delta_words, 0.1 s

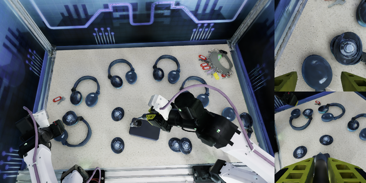R 42 634 183, -76 58 29, 39 6 92, 16. L -408 814 170, -21 87 44, 90 -1 44, 58. Camera 917, -1 92 40, 100 1 0

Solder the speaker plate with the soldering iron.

R right 14 down 18 near 10 tipnear 1 ccw 1 tipright 2 close 16 L right 0 open 1
